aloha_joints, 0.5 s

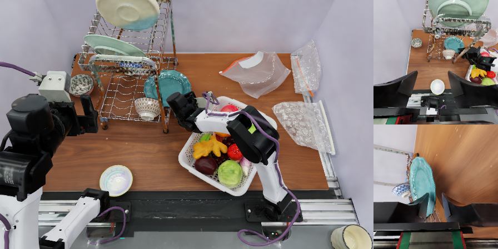R joints 46 123 77 3 40 94, 439 33 61, 85 -4 -53, -49 -43 -76, 39. L joints -10 46 88 -68 -8 -3, 185 295 388, 91 0 -42, -1 -100 -1, 86. Camera -171 13 954, 49 -1 -87, 0 -100 1
[-0.168, 0.803, 1.542, -1.180, -0.145, -0.059, 1.00, 0.804, 2.145, 1.352, 0.049, 0.694, 1.640, 0.45]

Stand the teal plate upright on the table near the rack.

[-0.168, 0.803, 1.542, -1.180, -0.145, -0.059, 1.00, 0.806, 2.147, 1.355, 0.053, 0.705, 1.651, 0.00]
